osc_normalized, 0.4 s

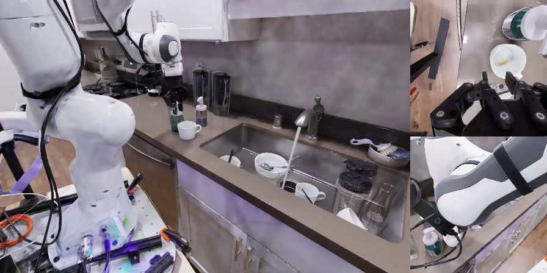R 385 265 161, 7 1 -100, 94 34 7, 36. Camera -22 -492 468, 53 71 -46, 80 -60 -1

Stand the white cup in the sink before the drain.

[0.005, 0.004, 0.002, 0.002, -0.004, 0.000, 0.18]
